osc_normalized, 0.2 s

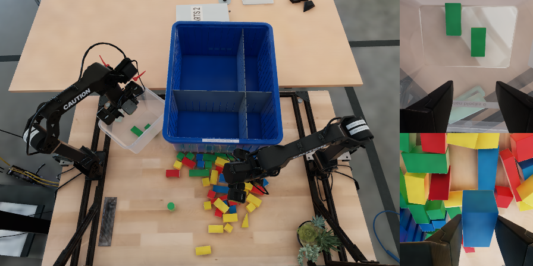R -62 -84 117, 8 38 -92, -98 20 0, 27. L 202 313 175, 4 -3 -100, -77 63 -5, 39. Camera -304 22 1037, 42 0 -91, -2 -100 -1

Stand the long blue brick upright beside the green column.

[-0.001, 0.024, -0.003, 0.010, 0.037, -0.058, 1.00, 0.000, 0.000, 0.000, 0.000, 0.000, 0.000, 0.03]
